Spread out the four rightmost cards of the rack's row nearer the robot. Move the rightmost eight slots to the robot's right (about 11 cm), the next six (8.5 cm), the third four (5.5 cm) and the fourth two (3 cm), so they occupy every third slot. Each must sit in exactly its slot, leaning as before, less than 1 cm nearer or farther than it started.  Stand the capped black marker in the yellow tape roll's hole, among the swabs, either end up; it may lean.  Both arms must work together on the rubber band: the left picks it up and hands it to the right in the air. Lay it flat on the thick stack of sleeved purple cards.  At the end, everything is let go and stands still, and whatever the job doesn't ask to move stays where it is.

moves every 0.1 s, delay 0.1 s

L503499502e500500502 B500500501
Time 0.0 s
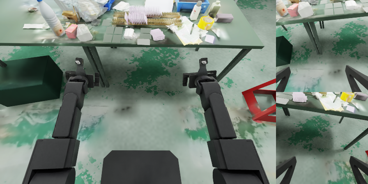C560 R573627352510552585599484499099e580606234 L432628352487552585599516505099e430605235

R501501499 L512495508500501496500e500499509
L527491515500502492500e500497518
L540483525501503490500e499495530
L552479531500505488500e499492539
L561479530497507486500e500489545
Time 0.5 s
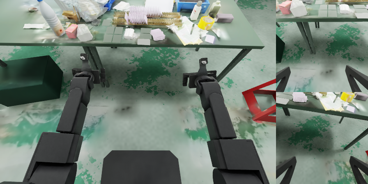C560 R574627352510552585599484499099e580606234 L446624358497555584600500503099e430603243

L566481526494508486500e500486548
L570483520491509487500e499482551
L572486513488510488500e499477553
L568489505485511491500e499473553
L560494497482511495500e500469552
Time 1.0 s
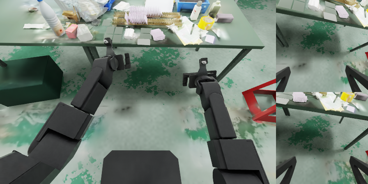C560 R574627352510552585599484499099e580606234 L484618364527569568595470493099e431595267

L552498490481510498500e501466550
L542502484479509501500e501464547
L530505479479508504500e502463543
L517507478480506507500e501463538
L505508478480504509500e501464533
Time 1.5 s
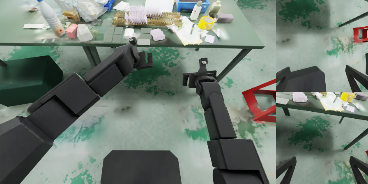C560 R574627352510552585599484499099e580606234 L506620354537587533593464492099e433581287

L497507480482502510500e502466528
L492505485485501510500e501469523
L489503488488500509500e500474518
L487501494492499507500e499480513
L490500498496499504500e498487508
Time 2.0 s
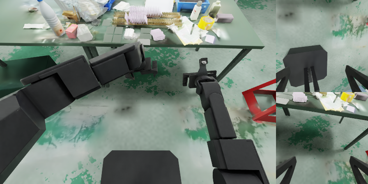C560 R574627352510552585599484499099e580606234 L507623341526597502597474499099e435567299

L491500503499499503500e498493504
L493499504
L494498506
L495498506
L495498506
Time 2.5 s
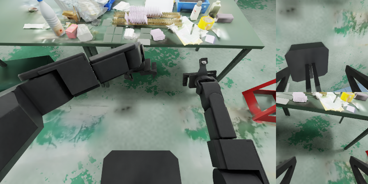C560 R574627352510552585599484499099e580606234 L506624340523597499597477500099e435565300

L495498506
L496498505
L497500502
hold
hold
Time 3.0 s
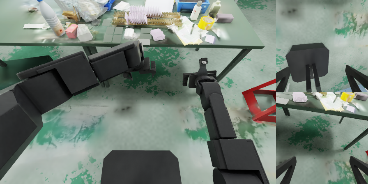C560 R574627352510552585599484499099e580606234 L505623341523597500597477500099e434564300

hold
R506496488492501502500 L499500500500500500487
R512492477484501503500 L500500500500500500487
R518479475486501503500 L500500500500500500479
R522478474486502502500 L500500500500500500486
R519481472484501502500 L500500500500500500479
R516482472484501503500 L501500500500500500487
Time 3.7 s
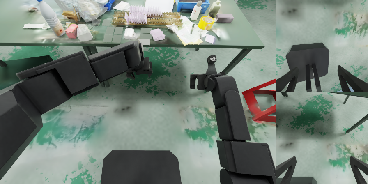C560 R579625340507576564600490501099e585605233 L504623341522597500597478500067e434564300

R519481474485502502500 L500500500500500500479
R518481475485501502500 L500500500500500500487
R517481478487501502500 L500500500500500500479
R516481485490501501500 L500500500500500500487
R512482490493501501500e577455510 L500500500500500500493
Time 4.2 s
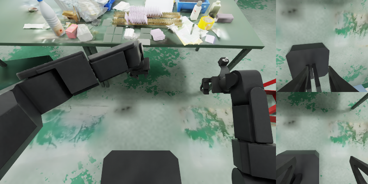C560 R585621325501593536600499500099e594601232 L504623341522597500597478500031e434564300

R512487494496497495500
R507489495496496496500 L500500500500500500487
R495493495496499503500e528474511 L500500500500500500487
R505490495496498499500 L500500500500500500493
R509489497497499498500
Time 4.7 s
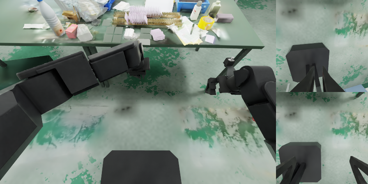C560 R591617319502597524600498500099e618584236 L504623341522597500597478500013e434564300

R500491498497499501500e519478510
R500493495497498500500e519476509
R506491496498499499500
R502492498498499499500
R498495500e508488507
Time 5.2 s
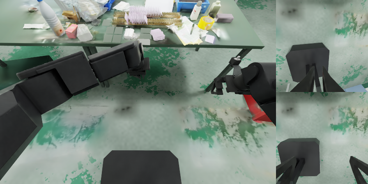C560 R592616316500599517600500498099e626575238 L504623341522597500597478500013e434564300

R499494502e507490505
R500494502
R498495502
R498495503
R499497502
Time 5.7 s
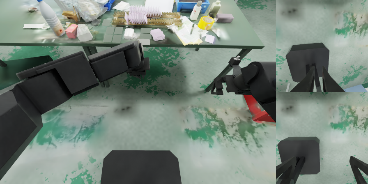C560 R592615316501599516600499499099e627573239 L504623341522597500597478500013e434564300

R499498501
hold
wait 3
B505499500
B510498500
B514498500
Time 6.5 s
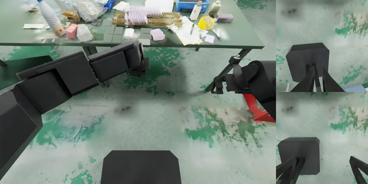C560 R591614317501599517600499500099e627573241 L504623342522597500597478500013e434564301

B518497500
B520497500
B520496500
B520496500
B520496500
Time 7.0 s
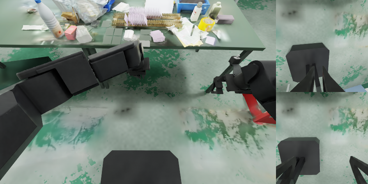C560 R591616317501599517600499500099e627574240 L504625342522597500597478500013e434565301

B520496500
B520496500
B520496500
B520496500
B520496500
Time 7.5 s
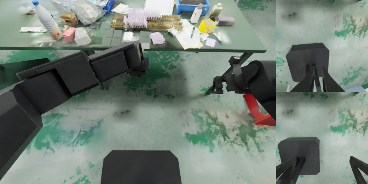C561 R592616314501599517600499499099e628574236 L506625339522597500597478499013e435565299

B520496500
B520496500
B520496500
B520496500
B520496500
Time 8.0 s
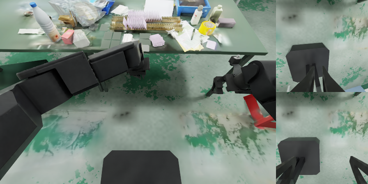C560 R594614317501599517600499500099e630573240 L507623342522597500597478500013e436564301

B520496500
B520496500
B520496500
B520496500
B520496500
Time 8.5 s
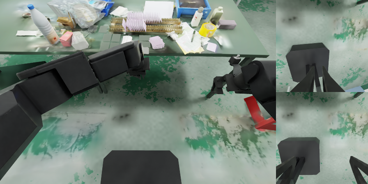C560 R591616316501599517600499499099e626574239 L504625341522597500597478499013e433565301

B520497500
B520497500
B520497500
B520496500
B520496500
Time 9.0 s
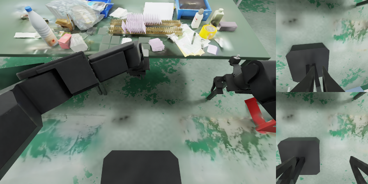C560 R592616318501599517600499500099e628574241 L505625342522597500597478500013e435565301

B520496500
B520496500
B520496500
B520496500
B520496500
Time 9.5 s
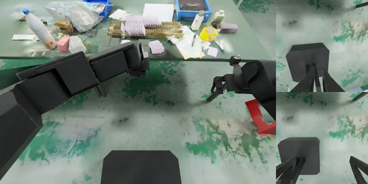C561 R588613316501599517600499500099e623572239 L501623341522597500597478500013e430563300

B520496500
B520496500
B520496500
B520496500
B520496500
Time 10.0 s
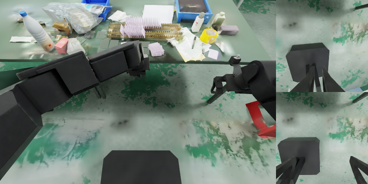C560 R591619317501599517600499499099e626577239 L504628342522597500597478499013e433569302

B520496500
B520496500
B520496500
B520496500
B520496500
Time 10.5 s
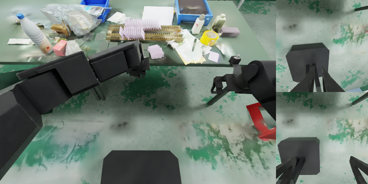C561 R591615314501599517600499499099e627574237 L505625339522597500597478500013e434565298

B520496500
B520496500
B520496500
B520496500
B520496500
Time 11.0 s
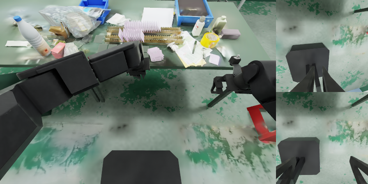C560 R589614319501599517600499500099e626572242 L502623343522597500597478501013e432563302

B520496500
B520497500
B520497500
B520497500
B520496500
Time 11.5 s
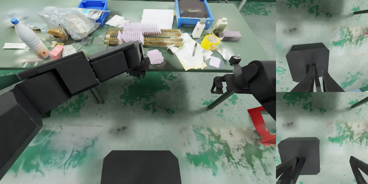C560 R590616312501599517600499500099e625574235 L503625337522597500597478500013e432566296

B520496500
B520496500
B520496500
B520496500
B520496500
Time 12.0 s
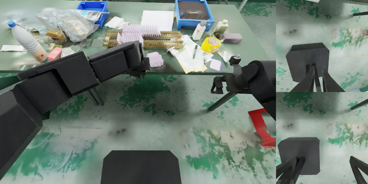C560 R594615317501599517600499500099e630573241 L507624342522597500597478500013e436565301

B520496500
B520496500
B520496500
B520496500
B520496500
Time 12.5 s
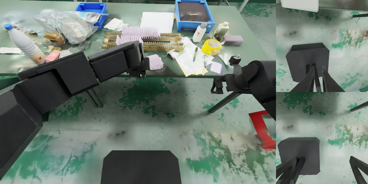C561 R593615316501599517600499500099e628573239 L506624340522597500597478500013e435565300

B520496500
B520496500
B520496500
B520496500
B520496500
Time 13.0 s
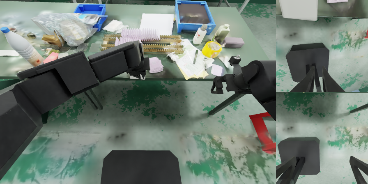C560 R592613318501599517600499500099e628572241 L505622342522597500597478501013e434563301

B520496500
B520496500
B520496500
B520496500
B520496500
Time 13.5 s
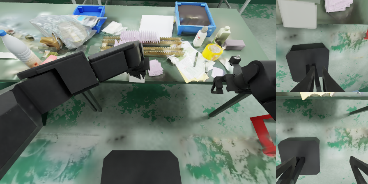C560 R593614316501599517600499500099e629572240 L506623341522597500597478500013e435564300

B520496500
B520496500
B520497500
B520497500
B520497500
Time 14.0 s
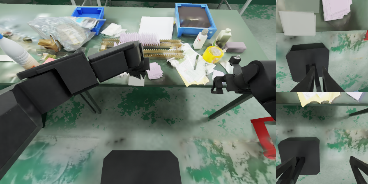C561 R591616314500599517600499501099e628574238 L504625338522597500597478501014e434565296

B520496500
B520496500
B520496500
B520496500
B520496500
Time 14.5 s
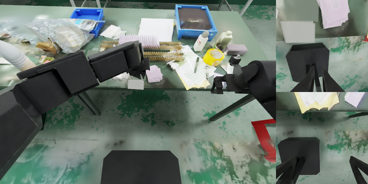C560 R593614318501599517600499500099e629572241 L506623342522597500597478500013e436563301

B520496500
B519496500
B519496500
B520496500
B520496501
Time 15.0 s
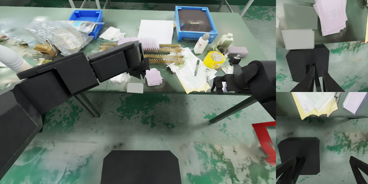C560 R593614320500599517600499501099e630573244 L506623344522597500597478501013e436564302

B520496500
B520496500
B520496500
B520496500
B520496500
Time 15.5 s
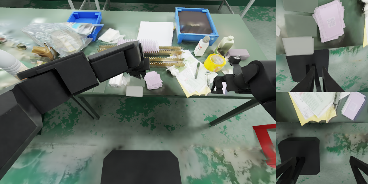C561 R586615314501599517600499500099e622573237 L499624339522597500597478500013e429564298

B520496500
B520496500
B520496500
B520496500
B520496500
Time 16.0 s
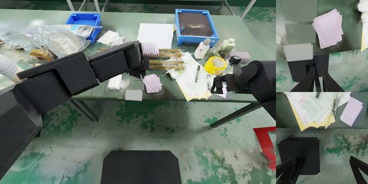C560 R597618316501599517600499500099e633576239 L510627341522597500597478500014e440568300

B520496500
B520496500
B520496500
B520497500
B520497500
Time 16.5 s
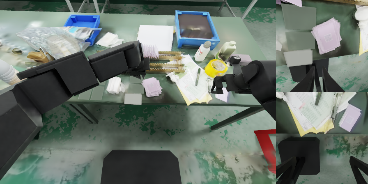C561 R588619316501599517600499500099e624577239 L501628340522597500597478500013e431569299

B520497500
B520496500
B520496500
B520496500
B520496500
